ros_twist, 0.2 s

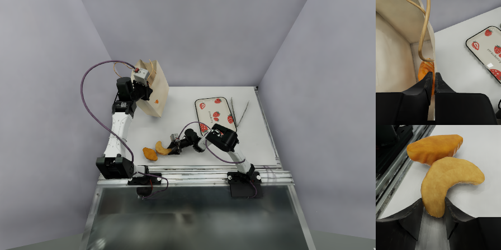R 176 168 27, -28 95 -16, 96 28 -3, 35. L 413 247 358, 87 -39 -32, -42 -91 -2, 3. Camera -172 46 972, 50 -1 -86, -1 -100 0

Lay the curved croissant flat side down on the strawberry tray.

right_twist: {linear: {x: 0.000, y: 0.000, z: 0.000}, angular: {x: 0.01, y: 0.01, z: -0.01}}
right_gripper: {position: 0.000}
left_twist: {linear: {x: 0.000, y: 0.000, z: 0.000}, angular: {x: 0.00, y: 0.00, z: 0.00}}
left_gripper: {position: 0.000}
